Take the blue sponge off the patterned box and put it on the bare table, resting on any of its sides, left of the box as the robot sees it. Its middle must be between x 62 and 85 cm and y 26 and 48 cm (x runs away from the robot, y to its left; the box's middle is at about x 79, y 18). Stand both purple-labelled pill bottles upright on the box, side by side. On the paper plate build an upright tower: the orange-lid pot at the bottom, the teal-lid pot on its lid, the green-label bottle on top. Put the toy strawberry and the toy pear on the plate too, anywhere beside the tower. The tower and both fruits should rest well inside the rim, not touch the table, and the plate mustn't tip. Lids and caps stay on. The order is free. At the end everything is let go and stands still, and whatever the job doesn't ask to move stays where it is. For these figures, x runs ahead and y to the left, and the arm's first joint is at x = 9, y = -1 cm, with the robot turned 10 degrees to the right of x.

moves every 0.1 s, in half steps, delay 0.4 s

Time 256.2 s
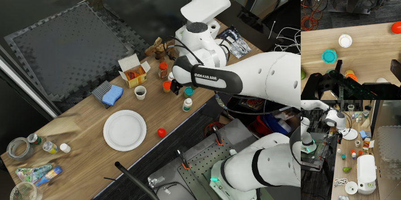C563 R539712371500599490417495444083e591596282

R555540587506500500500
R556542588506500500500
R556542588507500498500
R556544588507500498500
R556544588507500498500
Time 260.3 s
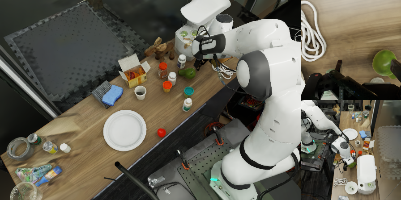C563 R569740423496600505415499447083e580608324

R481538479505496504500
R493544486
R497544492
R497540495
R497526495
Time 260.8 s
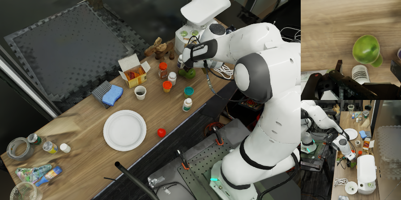C563 R557744423488598515418499443083e578608325

R494520498
R493516499
R493516499
R492518501
R492520501
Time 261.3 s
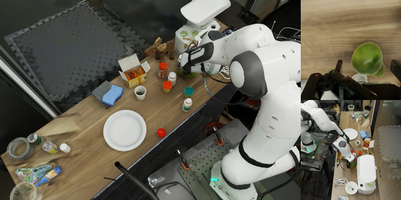C563 R557751422488598515418499442083e577611328

R492518501
R492512501
R493506502
R494502500
R494498500
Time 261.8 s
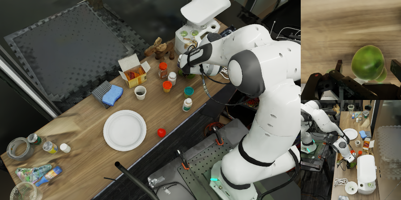C563 R557754422488598515418499442083e577612330

R493498499
R493498499
R494498498
hold
hold
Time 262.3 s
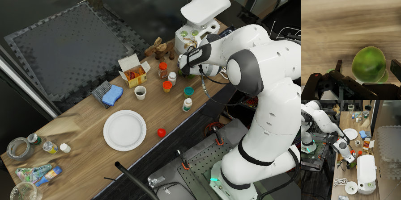C563 R557755422488598515418499442083e577613331

hold
hold
R501498498500500500460
R501498498500500500460
R500498497500500500460
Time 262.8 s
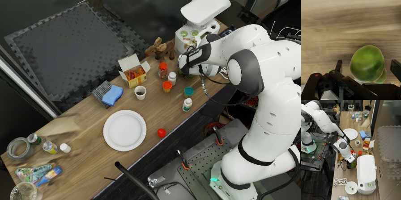C563 R556755422488598515419499442083e577613331

R500498497500500500460
R500498497500500500460
R500500497500500500460
R502488489500500500460
R503476481500500500460
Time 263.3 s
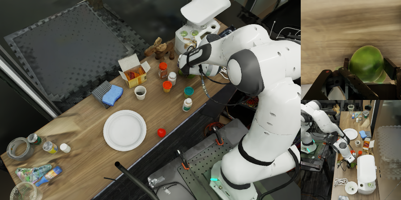C563 R556755422488598515419499442057e577613331

R503454469
R505434457
R506414444
R507402434
R507398427
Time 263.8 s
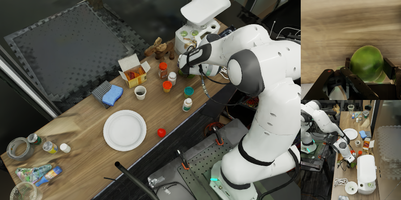C563 R556754422488598516419499442057e578611329

R507396421
R497406415494500498490
R483416409494498498490
R468432406494494498490
R456444404494492498490
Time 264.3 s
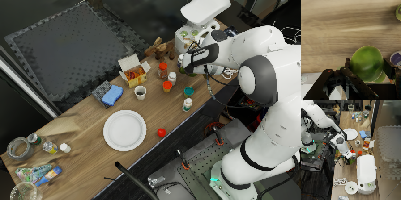C563 R556740416487598517419499441057e581604317

R448458405494490498490
R444466406493488496490
R439472408493486496490
R438476412494486495490
R438480415495484496490
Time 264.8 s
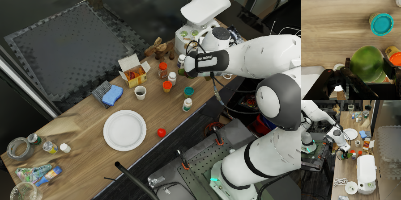C563 R550728403486598515422499437057e584599302

R440482416495484496490
R439486418494484498490
R439488418493484496490
R435492420493484496490
R433494421494484498490
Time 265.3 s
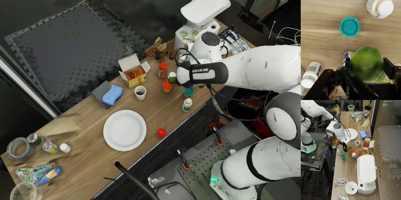C563 R536725389485598511431498428057e585597293

R433496421494484498490
R433498421493484499490
R432500423493484499490
R432502423493482499490
R432504426491482498490
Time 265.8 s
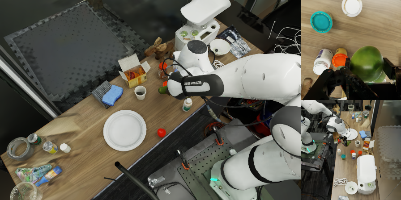C563 R523725376485599507441497419057e584596289

R432508426491482498490
R431514430491482498490
R428520433491480498490
R426524436493480496490
R422526440493480496490
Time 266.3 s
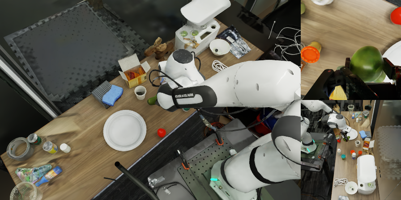C563 R510726363484599503452495412057e582596288

R419530444493482499490
R418534445493484499490
R418540448493484499490
R417544449494484500490
R417550452494486500490
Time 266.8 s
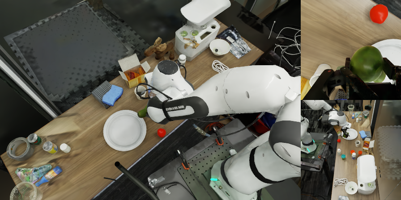C563 R498730350486599498464493407057e578597290

R419556453494486500490
R428564461496488499490
R438564470496492499490
R450560481498494499490
R464544493
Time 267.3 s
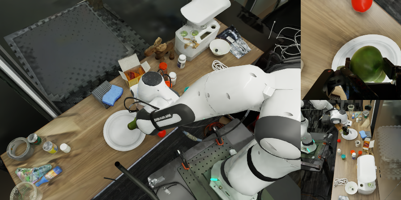C563 R485737339486599493476490404057e570599295

R473538498
R477532499501500498490
R480530499
R483524501
R486522501
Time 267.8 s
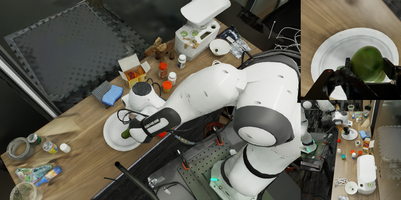C563 R479747334487599490481488403057e562603302

R486522504
R487522502
R489524504
R489524504
R489520504
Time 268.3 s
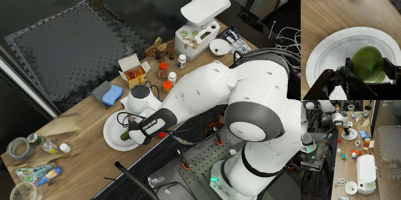C563 R478751334487599490482488402057e559605305

R488514505
R489510506
R489506506
R492504506
R492504506
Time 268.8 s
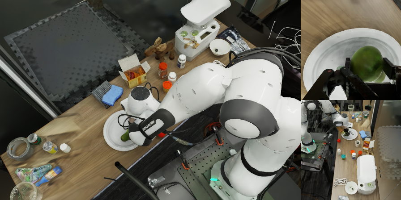C563 R477754333487599490482488402057e557606306

R493504505
R495504503
R497504500
hold
hold
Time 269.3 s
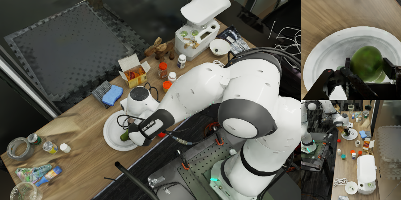C563 R476754334487599491481489402057e556606307

hold
hold
R502500501500498500526
R502500501500498500526
R502500501500498500526
R502498501500498500520
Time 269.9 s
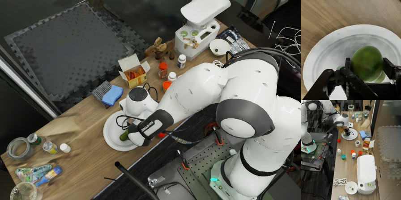C563 R476754334487599491481489403057e555607307

R506484500500498500511
R510470501
R525450498498502496500
R539432497496506489500
R566424494493516475500
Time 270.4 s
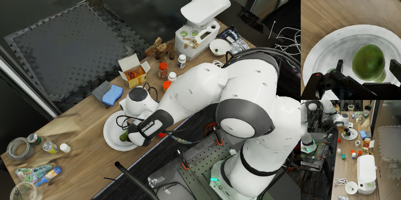C563 R476754334487599491481489403083e556606307

R587422491492524464500
R597434491493528457488
R599448493492530454488
R599464493492530451490
R593478493491530452500
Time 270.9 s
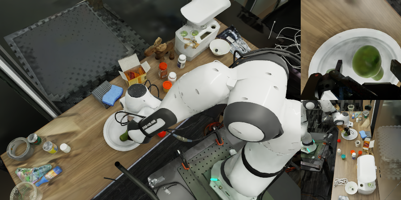C563 R481748334495599489475488404083e560604304

R566484494493522465500
R556490496494520471500
R552496495495516475500
R549500495495514475500
R544500495496512478500
